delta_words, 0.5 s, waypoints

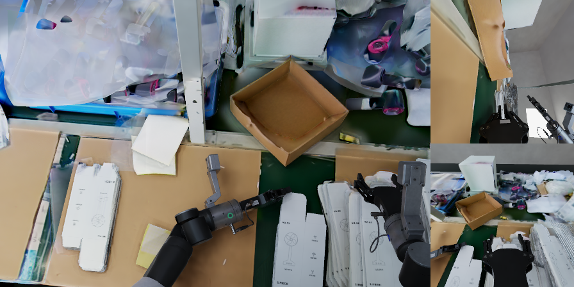R 369 929 302, 2 58 81, 100 2 -3, 70. L 183 1060 312, 91 16 37, 18 -98 -2, 8. Camera 1052, 0 92 39, 100 0 0

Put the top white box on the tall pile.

L right 3 up 8 away 2 tipright 1 close 8
